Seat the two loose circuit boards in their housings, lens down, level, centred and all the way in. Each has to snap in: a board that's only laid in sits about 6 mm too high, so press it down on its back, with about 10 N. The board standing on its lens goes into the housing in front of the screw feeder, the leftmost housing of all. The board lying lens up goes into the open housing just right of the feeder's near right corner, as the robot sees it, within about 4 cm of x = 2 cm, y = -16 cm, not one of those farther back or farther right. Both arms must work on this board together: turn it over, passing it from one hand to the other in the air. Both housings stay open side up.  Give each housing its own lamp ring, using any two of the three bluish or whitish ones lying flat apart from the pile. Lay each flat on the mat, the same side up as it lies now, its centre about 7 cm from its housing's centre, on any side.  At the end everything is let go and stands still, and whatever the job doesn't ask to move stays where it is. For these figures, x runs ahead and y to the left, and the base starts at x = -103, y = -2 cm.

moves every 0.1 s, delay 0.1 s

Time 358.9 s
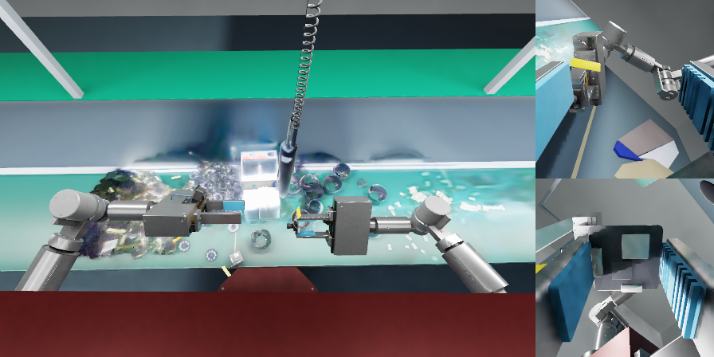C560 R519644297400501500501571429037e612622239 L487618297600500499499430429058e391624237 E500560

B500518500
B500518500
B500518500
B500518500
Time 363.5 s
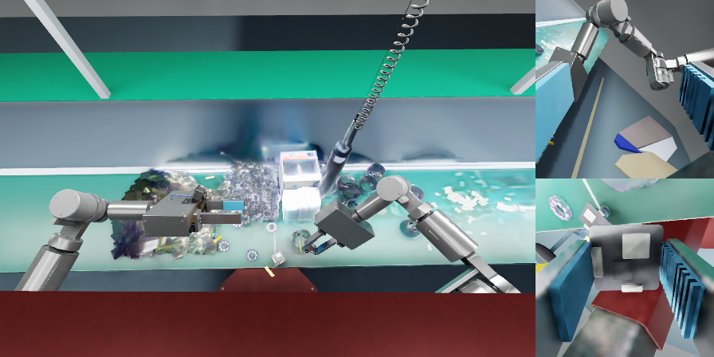C560 R538686294446579472583544465037e605619258 L487618297600500499499430429058e391624237 E500560

R544511539513495474490e492493517
R541503541513497477490e492493516
R537497540513498480490e494493514
R533493536512499482490e495494512
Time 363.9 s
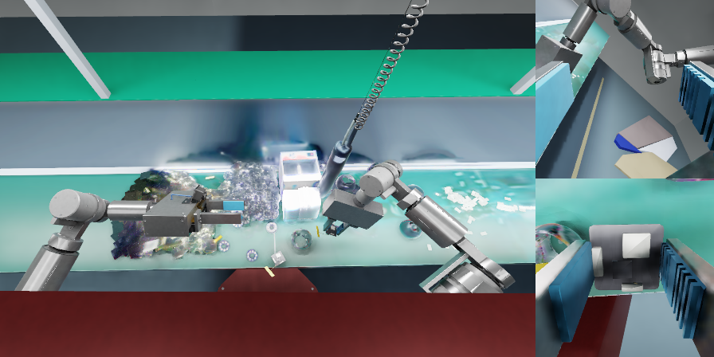C560 R556690311480597486596516476037e601616265 L487618297600500499499430429058e391624237 E500560

R525490530510499485490e495495510
R518491523507500490490e496496508
R510494514504500495490e498497504
R504497505e499499501
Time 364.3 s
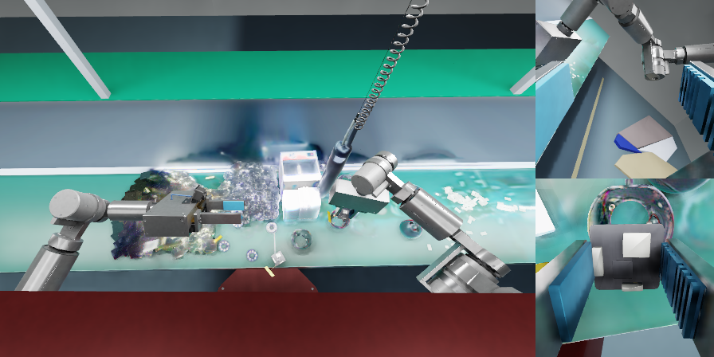C560 R566687322499600499597501478037e600614268 L487618297600500499499430429058e391624237 E500560

hold
hold
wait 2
R500506500
R500512500
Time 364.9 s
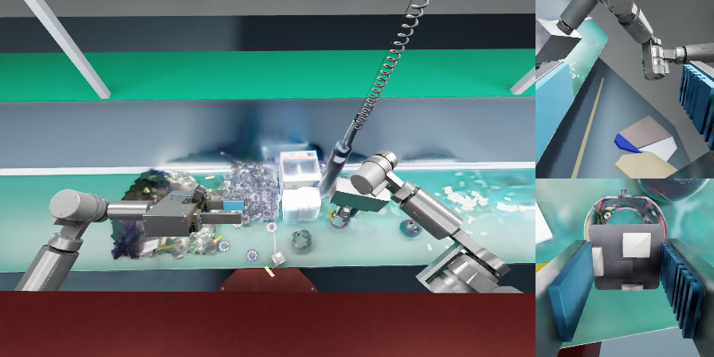C560 R567686323500600500597500478037e600614269 L487618297600500499499430429058e391624237 E500560

R499514499500499500490
R499513499
R500512500
R500507500
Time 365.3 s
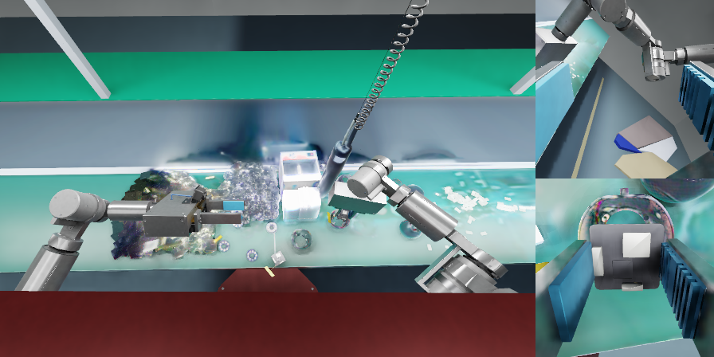C560 R566692323500600499598500478037e599615268 L487618297600500499499430429058e391624237 E500560

R500506500
R500508500500499500490
R500508499
R499507499
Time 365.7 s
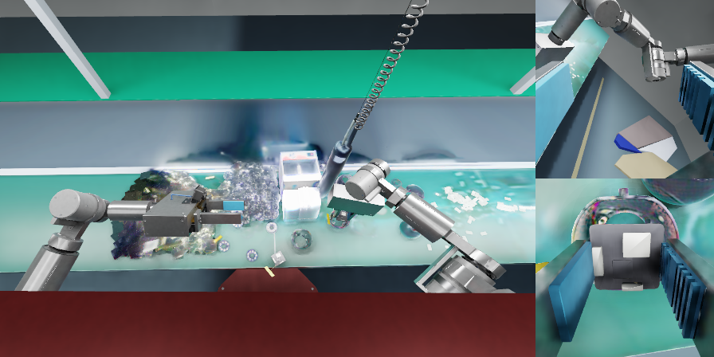C560 R567695322500600499598500479037e598615268 L487618297600500499499430429058e391624237 E500560

R499507500
R500506500
R500505500
R500505500500499499490
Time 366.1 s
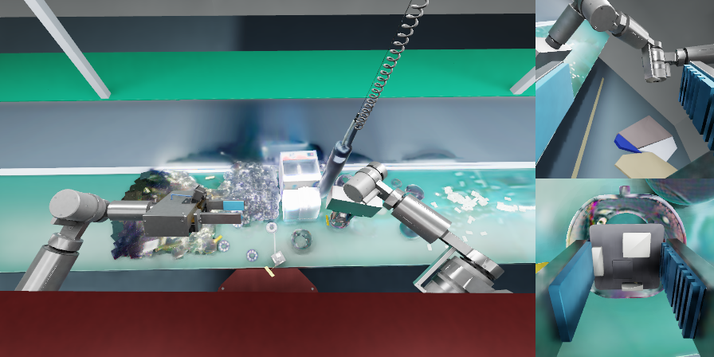C560 R566698322500600499598500479037e597615267 L487618297600500499499430429058e391624237 E500560

R500505500
R499504500
R500503500
R500501499500500500514
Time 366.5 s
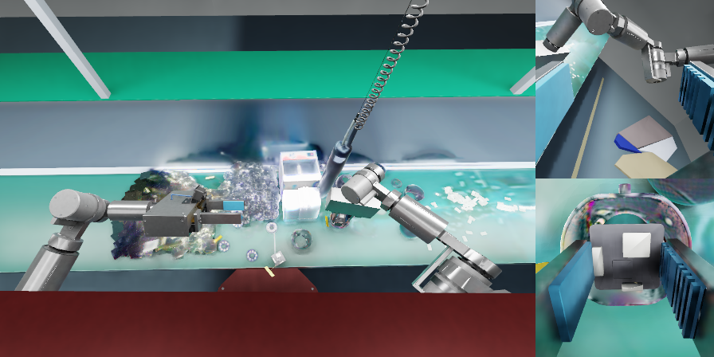C560 R566700322501600499598499480037e597615267 L487618297600500499499430429058e391624237 E500560

R500500500500500500505
hold
hold
hold
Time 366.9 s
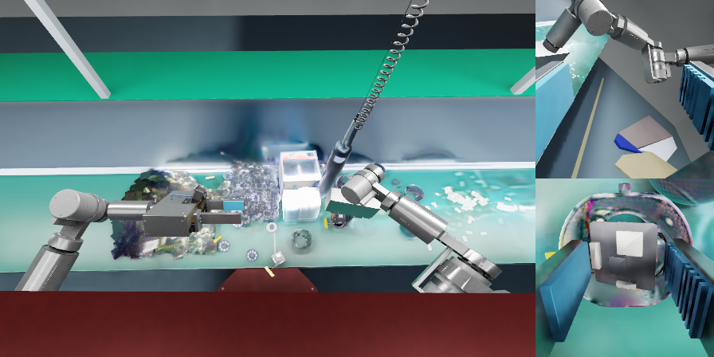C560 R566700322501600499598499480041e597615267 L487618297600500499499430429058e391624237 E500560

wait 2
R500493500
R501487501
R501491501
R500497501
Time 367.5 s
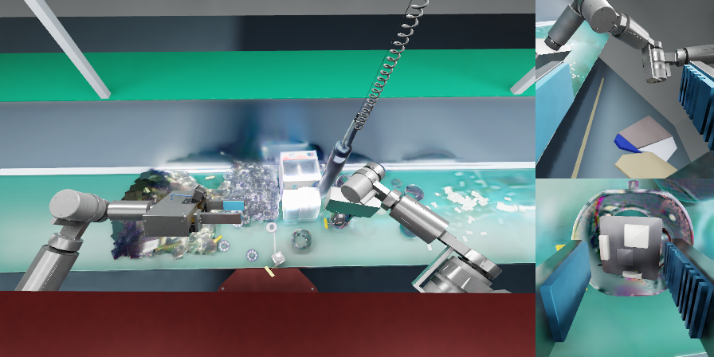C560 R565697322501600499598499481041e597615268 L487618297600500499499430429058e391624237 E500560

hold
hold
R500500500500500500460
R500500500500500500460
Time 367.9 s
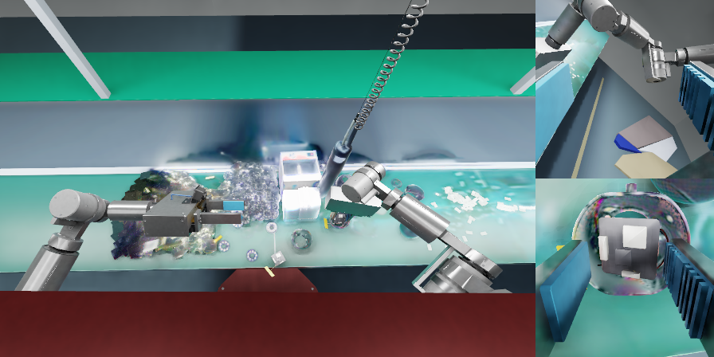C560 R566697322501600499598499481030e597615268 L487618297600500499499430429058e391624237 E500560

R501500500500500500482
hold
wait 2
R500502500
R500503500
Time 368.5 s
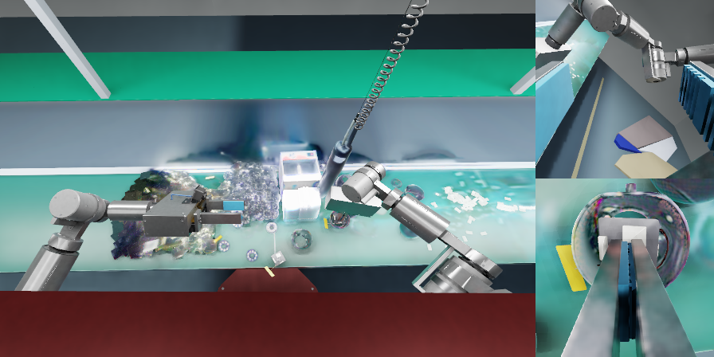C560 R566697322501600499598499481000e597615268 L487618297600500499499430429058e391624237 E500560

R500503500
R500503500
R500504500
R500503500
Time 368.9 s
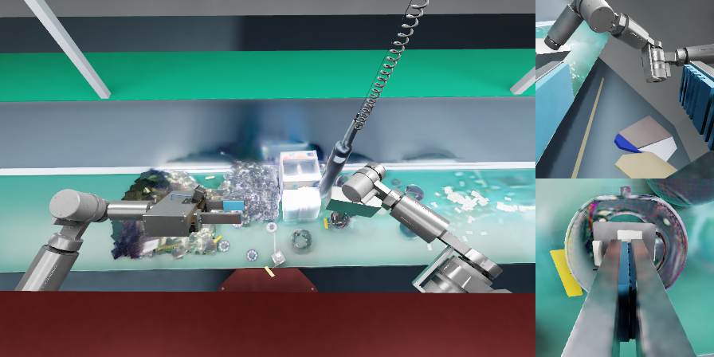C560 R567698323501600499598499480000e597615268 L487618297600500499499430429058e391624237 E500560

R501502500
R500502500
R500503500
R500503500
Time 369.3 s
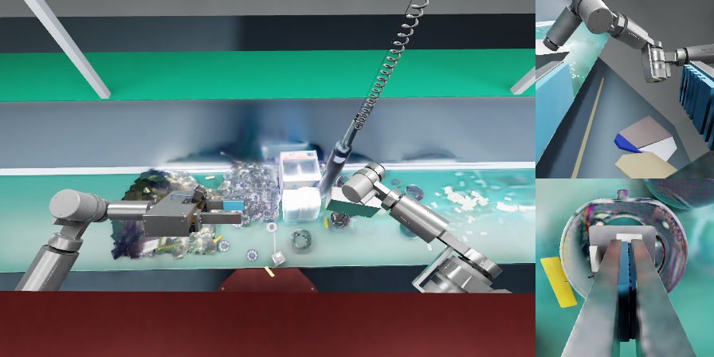C560 R567699323501600500598499480000e597615268 L487618297600500499499430429058e391624237 E500560

hold
R500501500
R500501500
R500501500
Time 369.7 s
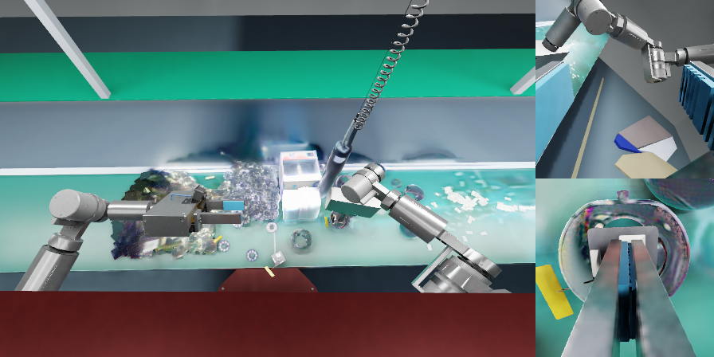C560 R567700323501600500598499480000e597615268 L487618297600500499499430429058e391624237 E500560

R500501500
R500501500
R500501499
R500501499
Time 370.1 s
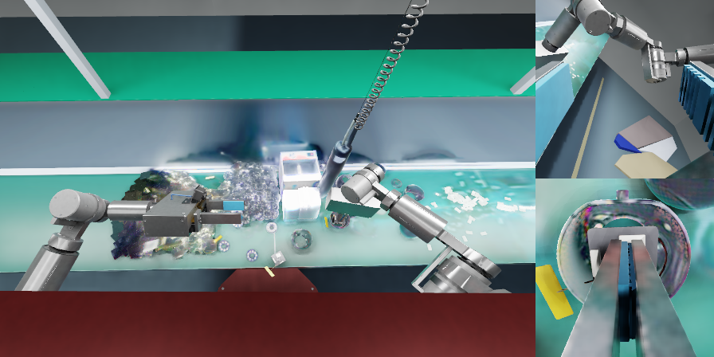C560 R567701323501600500598499480000e596615268 L487618297600500499499430429058e391624237 E500560

R500502500
hold
hold
R500501500
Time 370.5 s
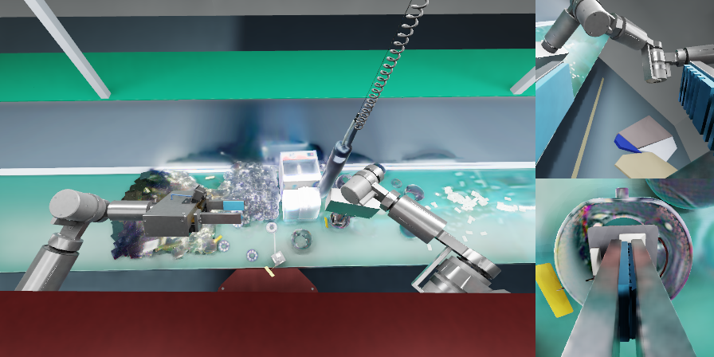C560 R567701323501600499598499480000e596615268 L487618297600500499499430429058e391624237 E500560

R500502500
hold
hold
hold
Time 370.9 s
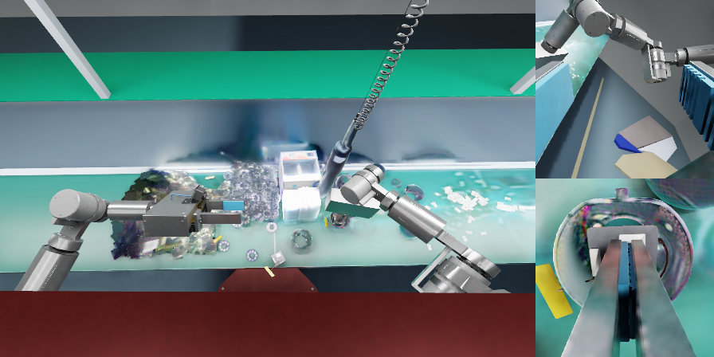C560 R567701323501600499598499480000e596615268 L487618297600500499499430429058e391624237 E500560

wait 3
R500485500
R500470500
R501458500500500500540
R502450500500500500540
R501470501500500500537
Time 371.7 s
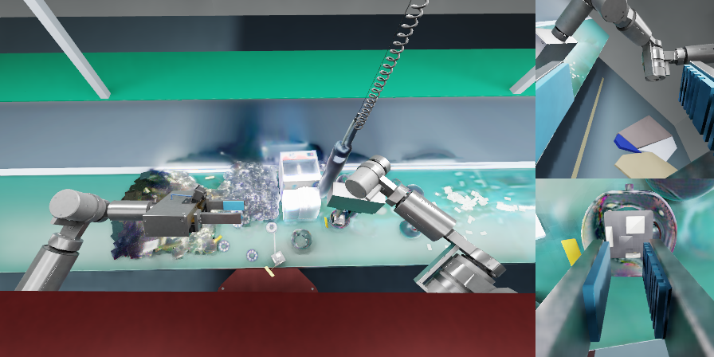C560 R566688322501600499598499481029e598614268 L487618297600500499499430429058e391624237 E500560

R501493501500500500516
R500501500500500500505
R500500500
hold
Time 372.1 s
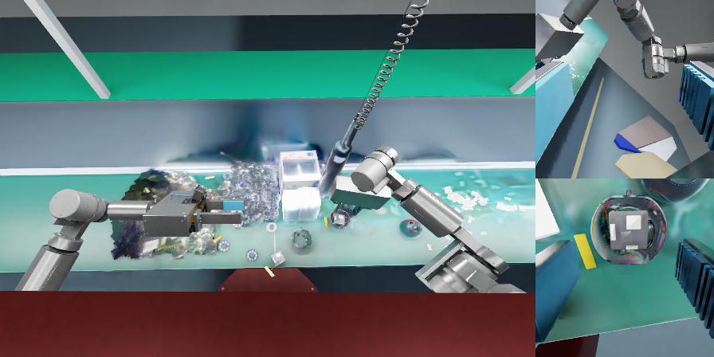C560 R566683323500600500598500481055e599614269 L487618297600500499499430429058e391624237 E500560

R497504493500496499500e500502496
R487513474501485497500e500508485
R474523449501472496500e501514472
R463527428500464498500e501517464
R457524416498463501500e501516461
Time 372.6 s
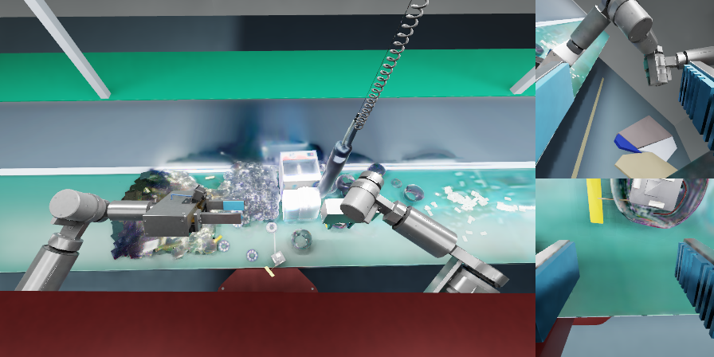C560 R558689308504600501599496510055e599617262 L487618297600500499499430429058e391624237 E500560

R461517419497468503500e500512465
R474509443498479503500e501507477
R490503477499492502500e501502491
R499500496
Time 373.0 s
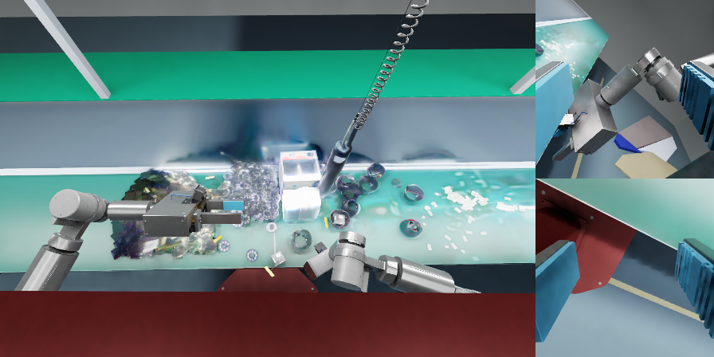C560 R544696280501600499588500547055e599622250 L487618297600500499499430429058e391624237 E500560

hold
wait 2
B501505500
B502510500
B503514500
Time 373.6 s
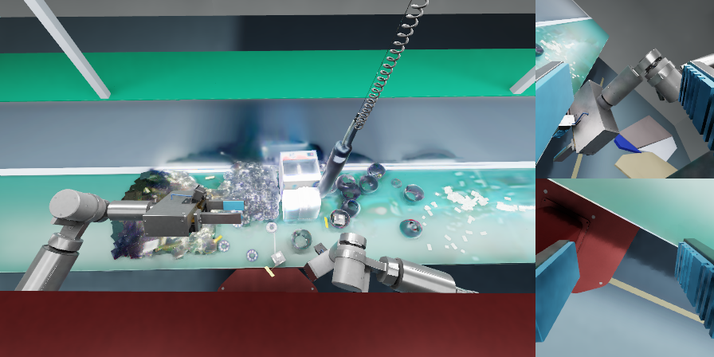C560 R544696280500600499588500548055e599622250 L487618297600500499499430429058e391624237 E500560

B504517500
B504517500
B505517500
B505517500
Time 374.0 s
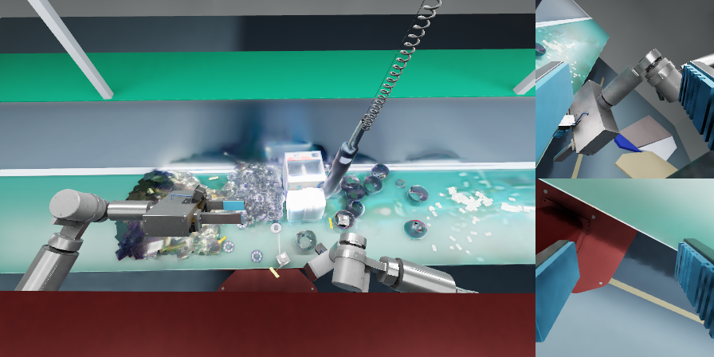C560 R544695280500600499588500548055e600622250 L487618297600500499499430429058e391624237 E500560

B505517500
B505518500
B505518500
B505518500
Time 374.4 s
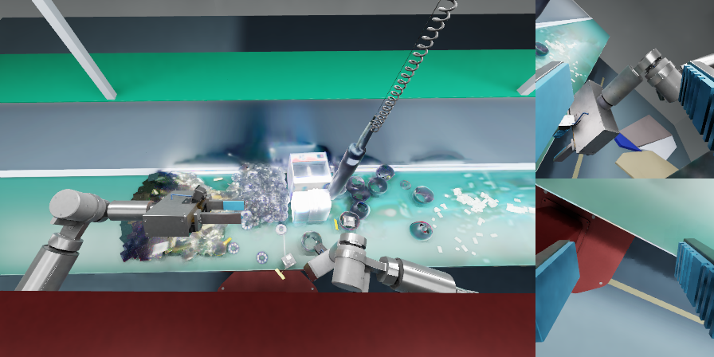C560 R544695280500600499588500548055e600622250 L487618297600500499499430429058e391624237 E500560

B505517500
B504517500
B504517500
B504517500
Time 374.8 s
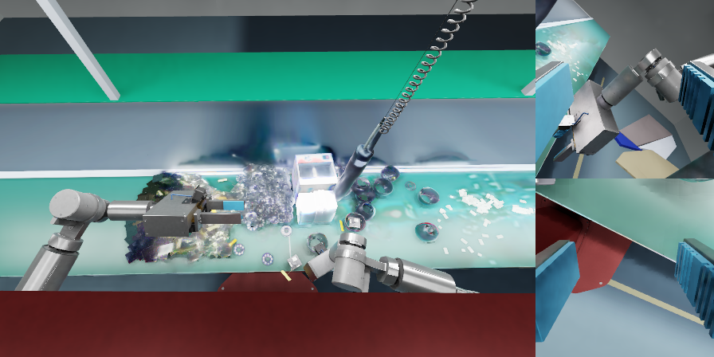C560 R544695280500600499588500548055e600622250 L487618297600500499499430429058e391624237 E500560

B505518500
B505518500
B505518500
B505517500
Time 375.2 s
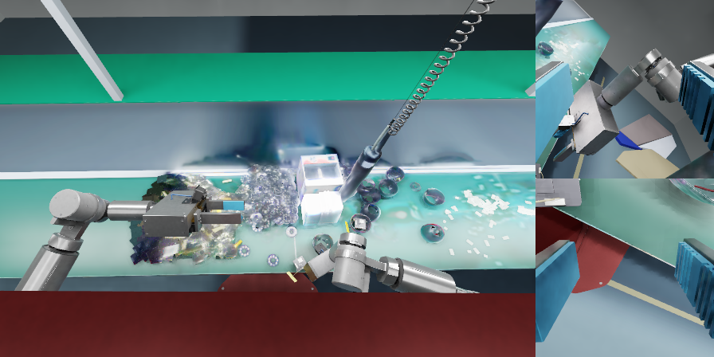C560 R544695280500600499588500548055e600622250 L487618297600500499499430429058e391624237 E500560

B505517500
B505517500
B505517500
B505517500
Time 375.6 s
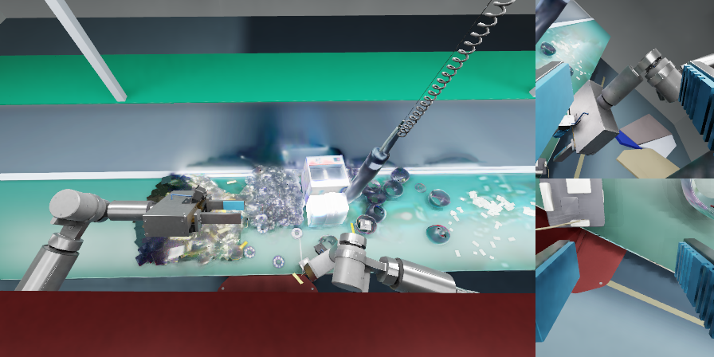C560 R544695280500600499588500548055e600622250 L487618297600500499499430429058e391624237 E500560

B504517500
B504517500
B504518500
B505518500
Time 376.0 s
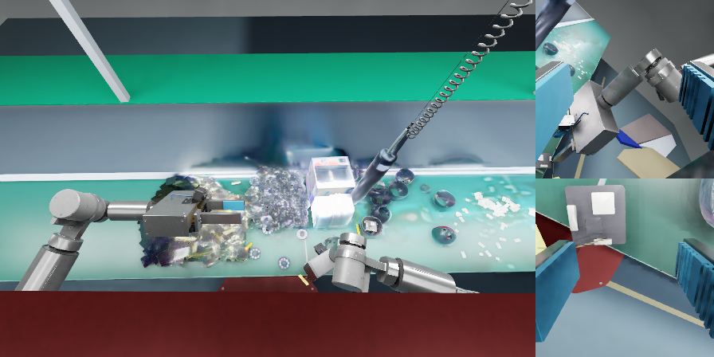C560 R544695280500600499588500548055e600622250 L487618297600500499499430429058e391624237 E500560

B505518500
B504513500
B503508500
hold
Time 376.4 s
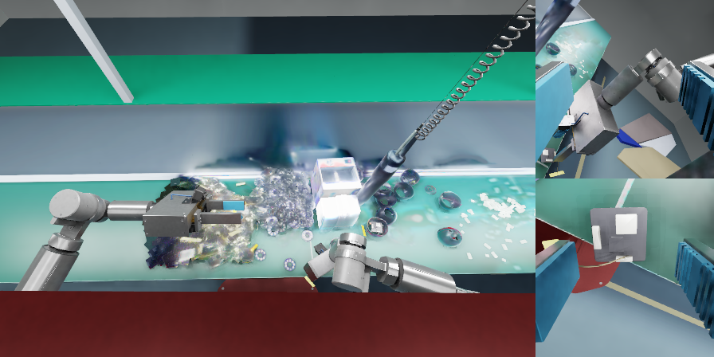C560 R544695280500600499588500548055e600622250 L487618297600500499499430429058e391624237 E500560

hold
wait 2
R498506501
R497511502
R496512502500499499500
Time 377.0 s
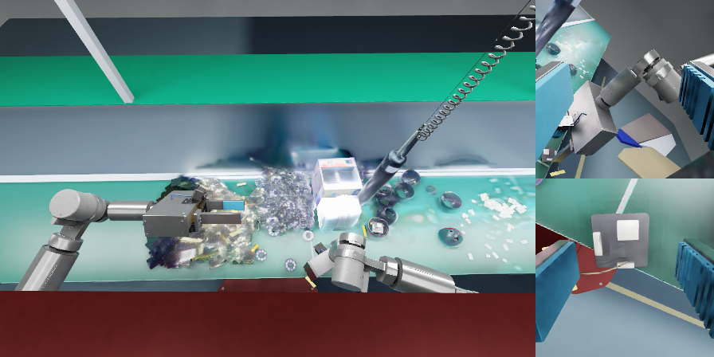C560 R544697280500600499588500547055e599622250 L487618297600500499499430429058e391624237 E500560

R497513501
R499513501
R500512500
R500506500500500500472
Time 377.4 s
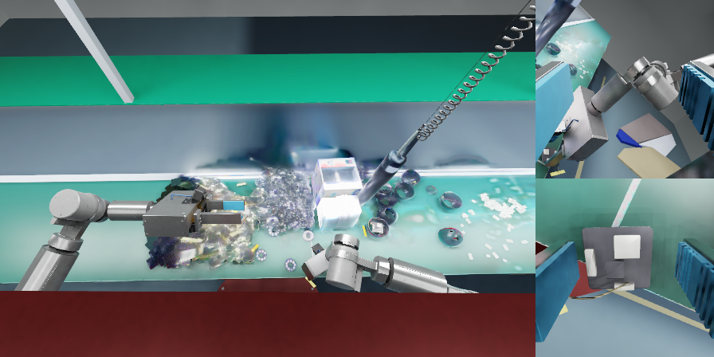C560 R544703281501600500588499548055e598622250 L487618297600500499499430429058e391624237 E500560

R500501499500500500472
R500500500500500500489
R500500500500500500491
R499499500500500500491
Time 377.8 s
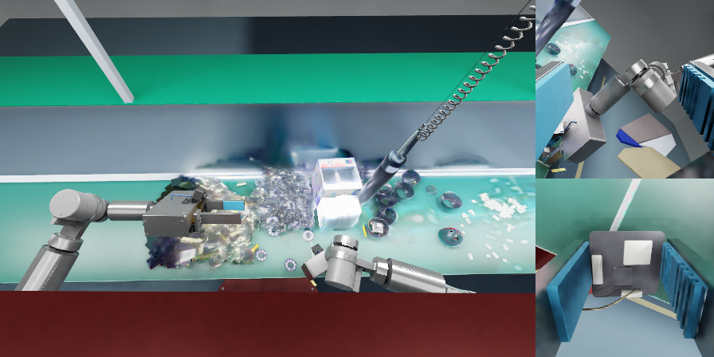C560 R544704281501600500588499548038e598622250 L487618297600500499499430429058e391624237 E500560

R500500500500500500491
R500488500
R500475500
R511468509
R523465519
R517480514
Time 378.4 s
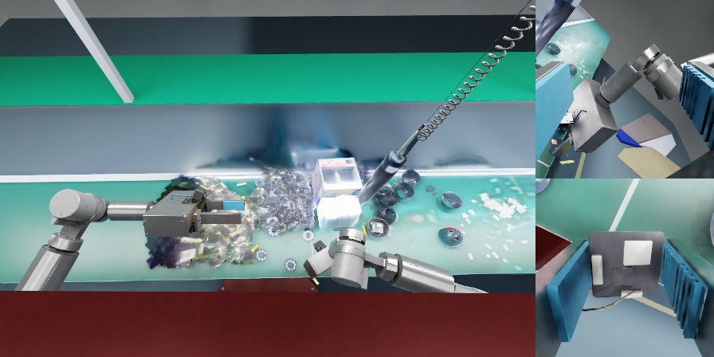C560 R546693283501600499587500549038e600621252 L487618297600500499499430429058e391624237 E500560

R505495504
R500500499
R500499500
hold
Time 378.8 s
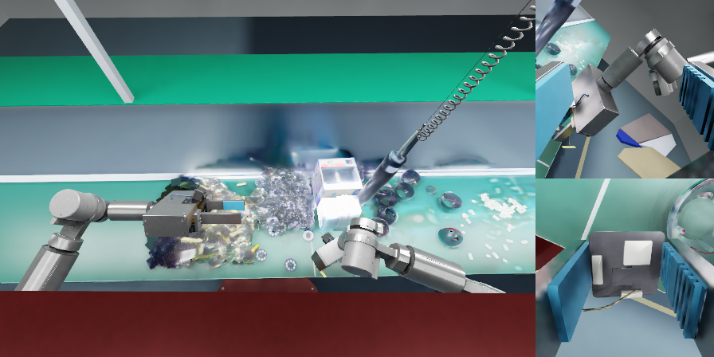C560 R549690286501600500588499548038e603620253 L487618297600500499499430429058e391624237 E500560

hold
R504501503500506500490e501500498
R514502513500519500490e505500496
R525503523500532500490e508500495
R533503526500538500490e510500494
R533503521500536500490e510500493
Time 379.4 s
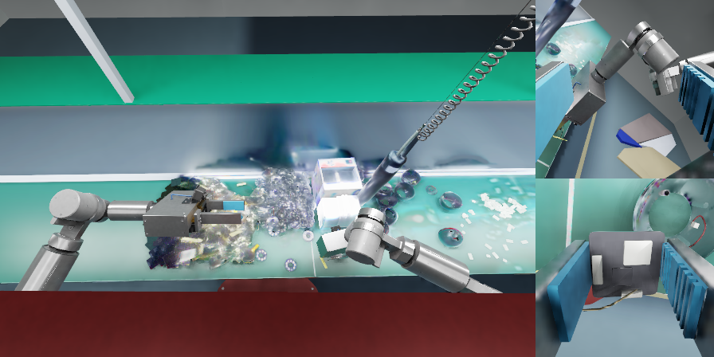C560 R556691292501600499599499516038e604621252 L487618297600500499499430429058e391624237 E500560

R523503513500524500490e507500494
R509501505500509500490e503500497
R502500501
hold
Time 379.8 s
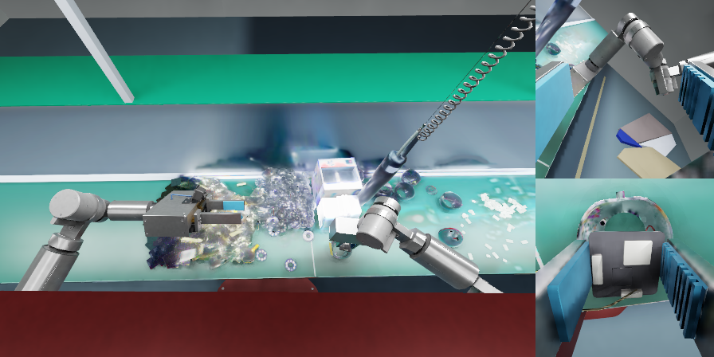C560 R564691297500600499599500488038e606621251 L487618297600500499499430429058e391624237 E500560

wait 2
R500504501500499500490
R500509500
R500511500500498501490
R499510500
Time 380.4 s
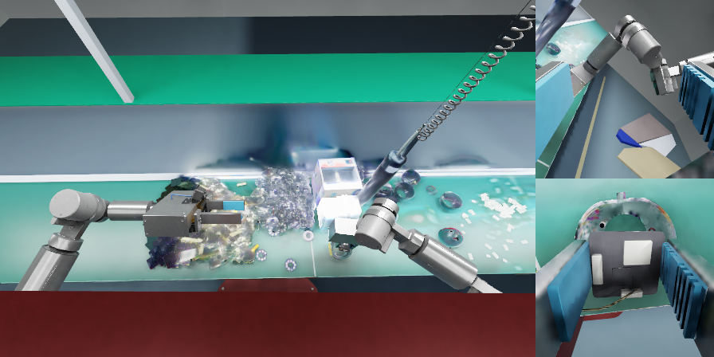C560 R564694297500600499599500489038e606621250 L487618297600500499499430429058e391624237 E500560

R500509500501499500490
R500508500
R500507500500498500490
R500506500
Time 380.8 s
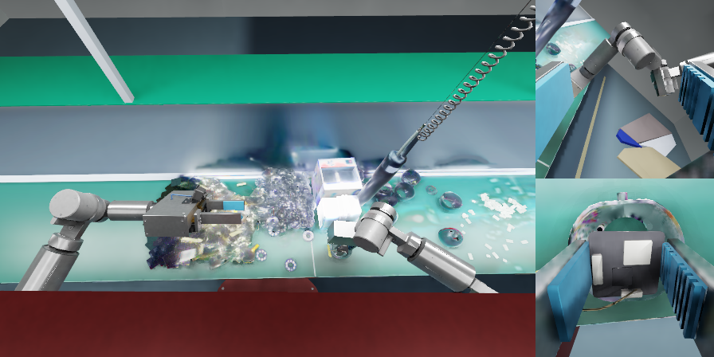C560 R564698297500600500600500491037e607621249 L487618297600500499499430429058e391624237 E500560

R500505500
R500505500
R499504500
R499504500500499500490
